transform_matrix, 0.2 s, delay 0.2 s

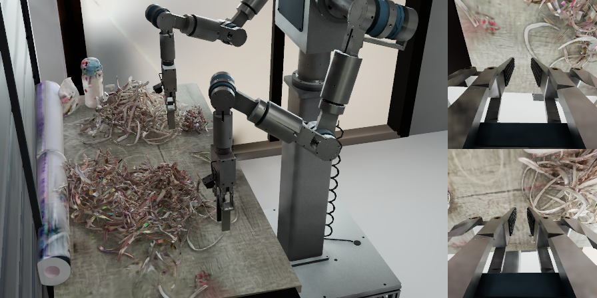R 438 -127 85, 0 0 -100, -9 -100 0, 21. L 416 450 94, 0 1 -100, 2 -100 -1, 33. Base. Camera 766 1714 1109, -23 -82 -52, -96 27 0
right matrix: 0.996 -0.090 0.001 0.438 -0.090 -0.996 0.003 -0.127 0.000 -0.003 -1.000 0.085; gripper: 0.021
left matrix: 1.000 0.020 -0.002 0.416 0.020 -1.000 0.006 0.450 -0.002 -0.006 -1.000 0.094; gripper: 0.033
base: 0.000 0.000 0.000

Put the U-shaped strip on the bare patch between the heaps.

right matrix: 0.996 -0.089 0.000 0.438 -0.089 -0.996 0.003 -0.127 0.000 -0.003 -1.000 0.085; gripper: 0.022
base: 0.020 -0.002 0.003
